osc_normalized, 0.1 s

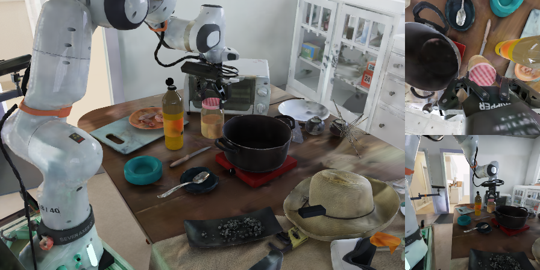R 631 100 186, 2 -1 -100, -16 99 -1, 75. Camera -273 -697 763, 63 59 -50, 68 -73 0

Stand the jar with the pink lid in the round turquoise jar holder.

[-0.193, 0.032, 0.006, -0.003, 0.010, -0.002, 0.20]
